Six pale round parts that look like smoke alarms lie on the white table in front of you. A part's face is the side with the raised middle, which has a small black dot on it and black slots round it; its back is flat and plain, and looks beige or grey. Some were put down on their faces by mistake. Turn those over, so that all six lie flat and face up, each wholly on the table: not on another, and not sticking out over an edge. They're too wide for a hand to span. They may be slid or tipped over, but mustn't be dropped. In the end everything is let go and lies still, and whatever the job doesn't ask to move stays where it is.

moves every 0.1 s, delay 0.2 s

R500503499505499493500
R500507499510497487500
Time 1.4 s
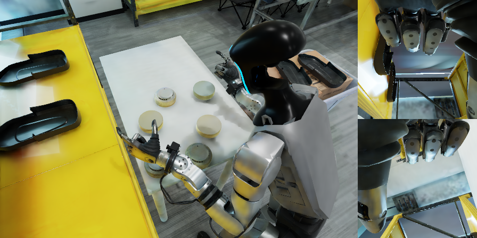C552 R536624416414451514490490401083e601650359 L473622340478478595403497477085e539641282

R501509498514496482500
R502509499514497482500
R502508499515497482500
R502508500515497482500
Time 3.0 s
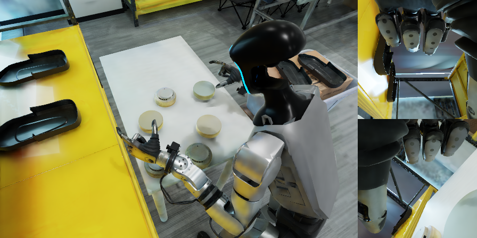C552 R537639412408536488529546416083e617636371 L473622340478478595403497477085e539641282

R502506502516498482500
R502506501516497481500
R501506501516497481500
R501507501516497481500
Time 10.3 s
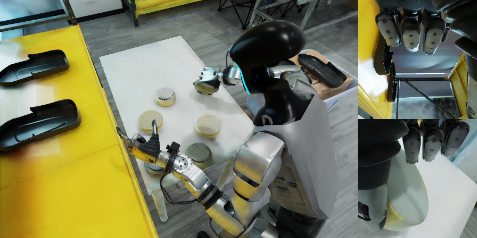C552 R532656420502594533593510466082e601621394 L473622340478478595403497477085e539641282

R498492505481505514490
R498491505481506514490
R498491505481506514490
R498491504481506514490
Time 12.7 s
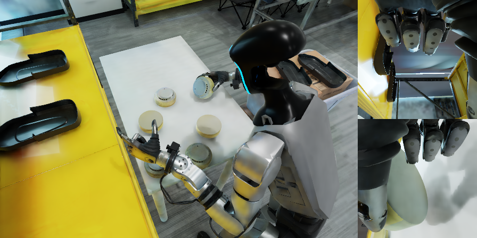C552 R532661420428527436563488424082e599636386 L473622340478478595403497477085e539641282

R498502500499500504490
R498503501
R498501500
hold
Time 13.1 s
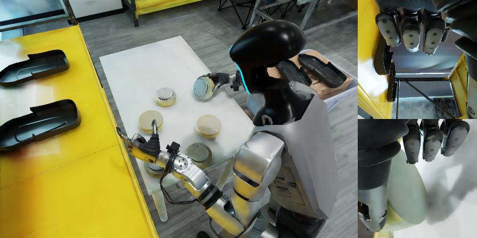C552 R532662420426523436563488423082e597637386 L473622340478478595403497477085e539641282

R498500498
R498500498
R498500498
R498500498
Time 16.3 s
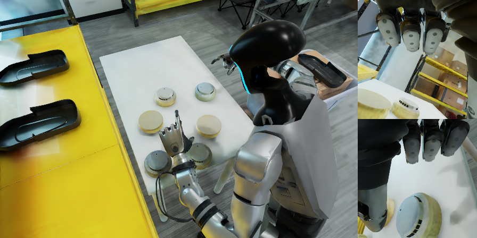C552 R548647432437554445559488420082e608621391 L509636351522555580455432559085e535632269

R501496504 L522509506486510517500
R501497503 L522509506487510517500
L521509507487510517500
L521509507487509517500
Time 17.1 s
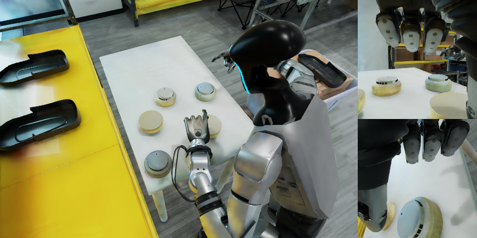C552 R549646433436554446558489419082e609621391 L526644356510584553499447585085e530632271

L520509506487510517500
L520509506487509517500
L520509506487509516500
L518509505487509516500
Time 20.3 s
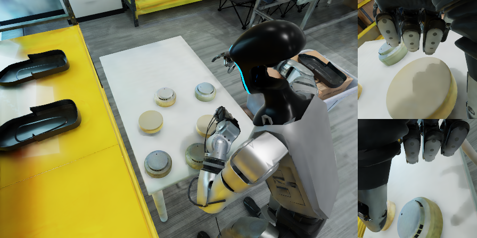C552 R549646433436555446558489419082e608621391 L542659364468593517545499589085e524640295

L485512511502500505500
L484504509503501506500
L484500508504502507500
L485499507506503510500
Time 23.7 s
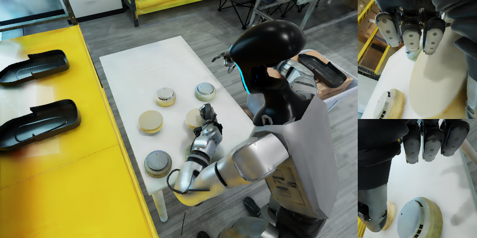C552 R549646433436555446558489419082e608621391 L525660374445574538552495585084e509631297

L500492501495491478490
L500494502495490478490
L499494502496490478490
L499496503496490478490
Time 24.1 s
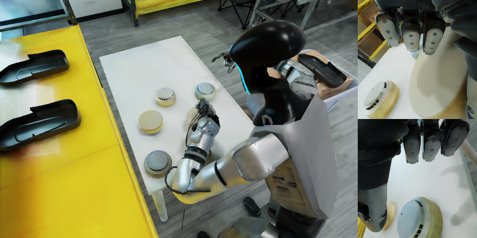C552 R549646433436555446558489419082e608621391 L525656375462588529541488591084e509630298

L499497503495490478490
L500499503495490477490
L500499503495490477490
L500499503495490477490
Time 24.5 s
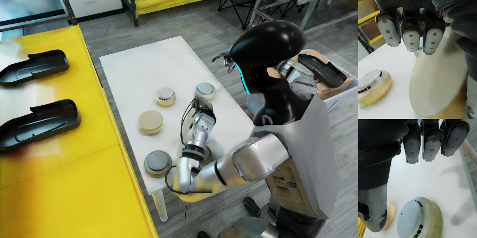C552 R549646433436555446558489419082e608621391 L525654376483596521526484595084e510631299

L500500503494490477490
L501500503495490478490
L501500503495491478490
L502499503495491478490
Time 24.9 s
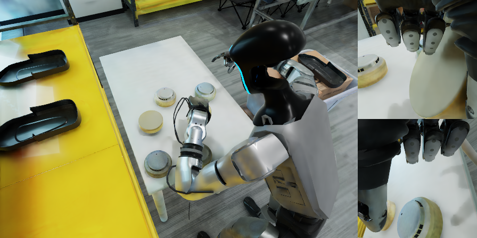C552 R549646433436555446558489419082e608621391 L525653377507599515510484598084e511632301

L501500503495491477490
L502501503495490477490
L502502503495490477490
L503502503495491477490
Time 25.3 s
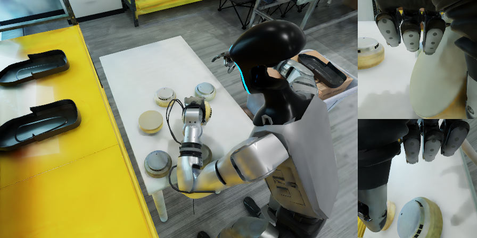C552 R549646433436555446558489419082e608621391 L525652379530595513494488599084e513634302

L503501503495491477490
L504502502495491477490
L504503502495491477490
L504503502495491477490
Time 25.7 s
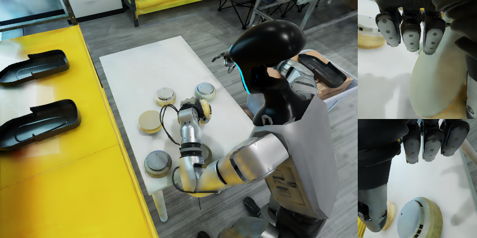C552 R549646433436555446558489419082e608621391 L526652380552584513480497598084e516636304

L505502503495491478490
L505501502495492478490
L506502502495492477490e505503502
L506502502495492477490
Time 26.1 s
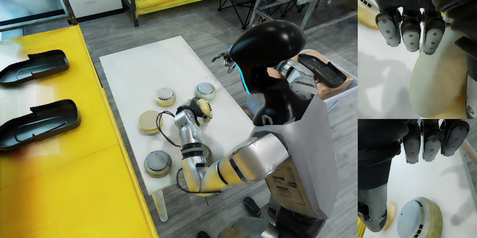C552 R549646433436555446558489419082e608621391 L526652381570569517469508595084e518638305

L507503502495492477490
L506503502495491477490
L506503501496492477490
L506504501496492477490
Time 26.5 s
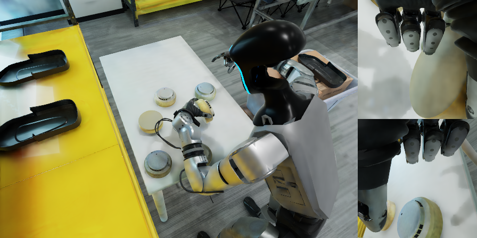C552 R549646433436555446558489419082e608621391 L527653382584550523462523590084e521639306

L506505501496492477490
L506507500496492477490
L506508500496492478490
L506505500497496485490
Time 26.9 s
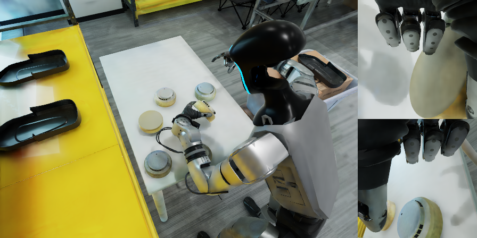C552 R549646433436555446558489419082e608621391 L526655382591528532459537583084e525641306

L505505500499499492490
L505506500500501497490
L505507500501502498490
L506507500501502498490
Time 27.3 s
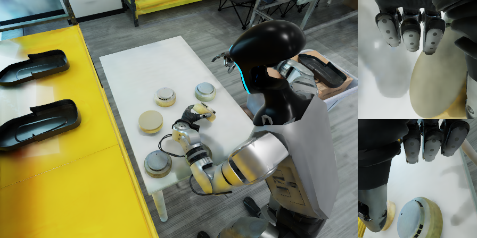C552 R549646433436555446558489419082e608621391 L526657382591518537459545579084e527642306

L506505500501502498490
L506502500501502498490
L507501500501503498490
L507501500500503498490
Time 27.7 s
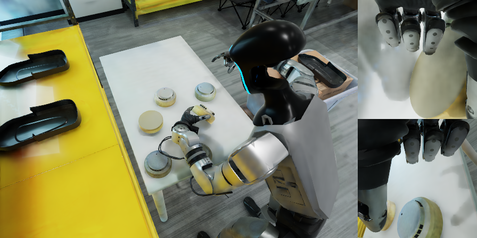C552 R549646433436555446558489419082e608621391 L525659382591517537459545580084e527642306

L507501500
L507501500
L506501500
L504501500
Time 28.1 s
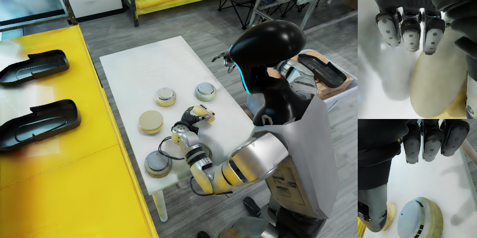C552 R549646433436555446558489419082e608621391 L526659382592516536460545580084e527642306

L503501500
hold
hold
hold
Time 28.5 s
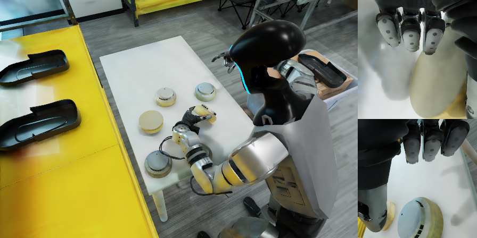C552 R549646433436555446558489419082e608621391 L527659382592516535462545581084e527642306

hold
L500500500500499500514
hold
hold
hold
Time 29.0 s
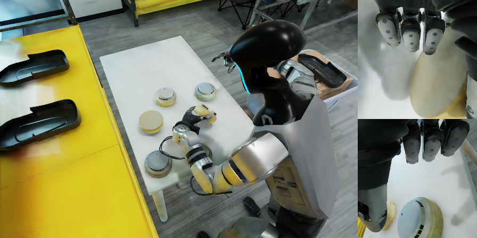C552 R549646433436555446558489419082e608621391 L527659382592515535462545581084e527642306

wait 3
L499500500
L495503498497504507500
L492505497494507514500
L488507495492510519500
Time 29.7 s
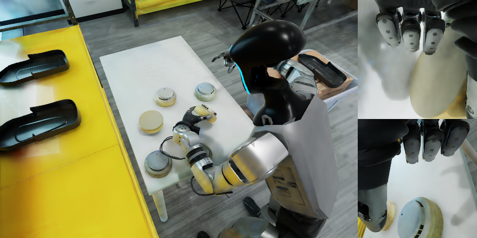C552 R549646433436555446558489419082e608621391 L527659382592516535462545581084e526641306

L485508494491510520500
L485503495492510519500
L484502495493509518500
L479499492495505511500
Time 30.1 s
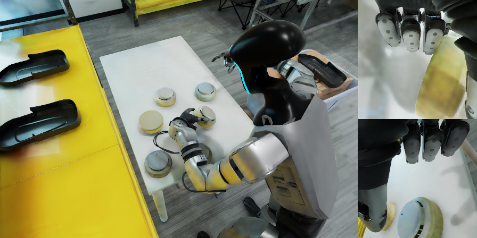C552 R549646433436555446558489419082e608621391 L524661380590539520462545581084e521639307

L476494491499503506500
L475487493499502507500
L477481496498502512500
L481478500497502517500
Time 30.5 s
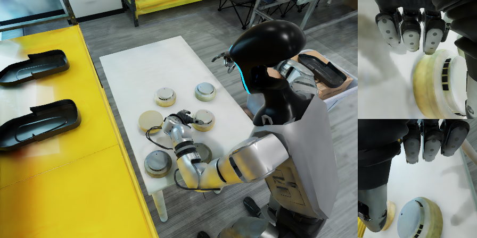C552 R549646433436555446558489419082e608621391 L517662376585550513461545580084e515636307

L483480501495503521500
L483482502494503523500
L482484501494503524500
L482487501494502524500
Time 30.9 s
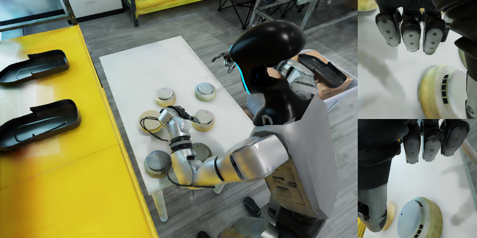C552 R549646433436555446558489419082e608621391 L512655376574567505456542580084e510631308

L482488502495502524500
L482489503495502524500
L482490503495502524500
L482492503495502524500
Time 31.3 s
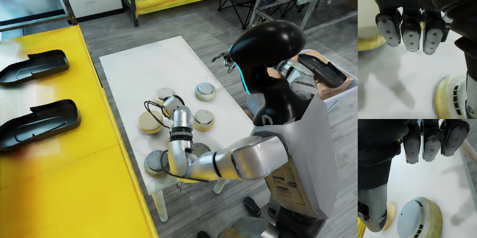C552 R549646433436555446558489419082e608621391 L508653376553584496450535579084e507626311

L482493503495502524500
L481493503495502524500
L481494504495502525500
L481495504495502525500
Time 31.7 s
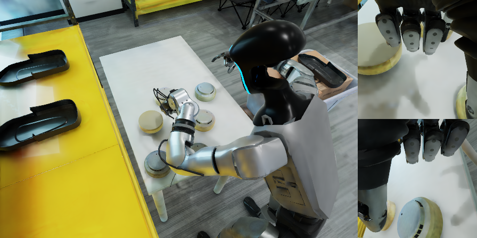C552 R549646433436555446558489419082e608621391 L505652377529595487446528580084e505622315

L481496504495501525500
L482497504495501524500
L483497505495501525500
L483497505495501525500
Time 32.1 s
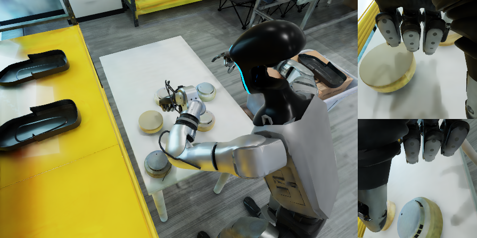C552 R549646433436555446558489419082e608621391 L501653377502597478444520580084e504620319

L483497505496502525500
L486495504498500517500
L487495505498500517500
L487495506498501519500
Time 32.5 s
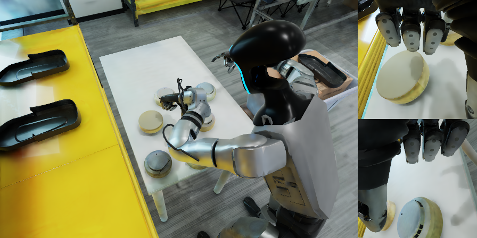C552 R549646433436555446558489419082e608621391 L498655378478593471444512582084e505619322

L487495505499501517500
L487495504498501518500
L487496505498501521500
L488494505499500517500
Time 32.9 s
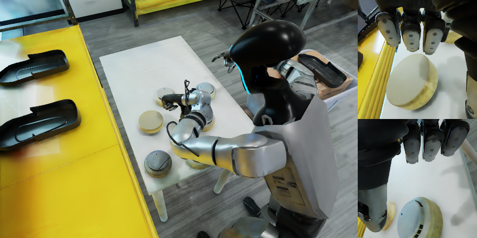C552 R549646433436555446558489419082e608621391 L497656378462587468445507583084e507619325

L489492504501499510500
L491490503502498505500
L492491504502498503500
L492491504503498503500
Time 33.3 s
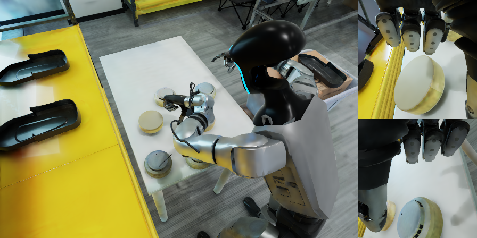C552 R549646433436555446558489419082e608621391 L496657378452581466446503584084e508619326

L493491504503499503500
L495493504502499502500
L496495502
L497497501
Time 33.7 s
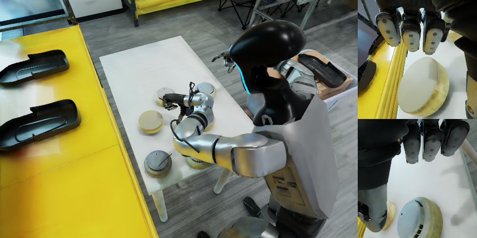C552 R549646433436555446558489419082e608621391 L494656379450580467445501584084e508619326

hold
hold
hold
hold
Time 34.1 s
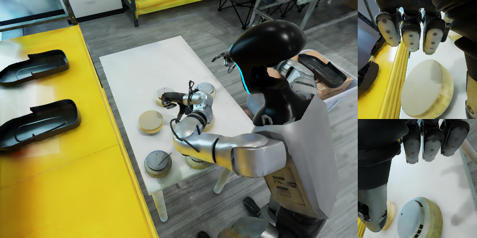C552 R549646433436555446558489419082e608621391 L494655379450580467445500583084e508619327

L496505502499500502500
L491510504498500504500
L488514505496500506500
L487517503495500505500
L487517500493500506500
L486515498493499507500
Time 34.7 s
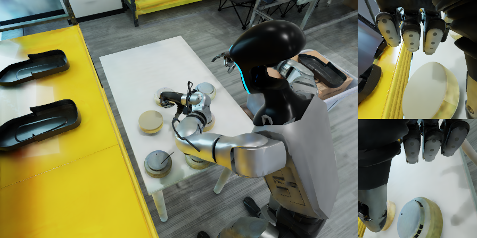C552 R549646433436555446558489419082e608621391 L490657382444576466445498584084e510620328

L487514497493499508500
L487514497493499508500
L486512494494500505500
L487509493496500502500
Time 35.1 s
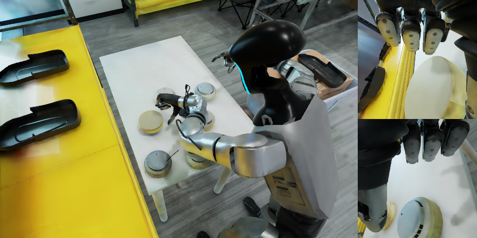C552 R549646433436555446558489419082e608621391 L485661382438568461445498583084e512621330

L489507492
L492507493
L493506493
L495505493
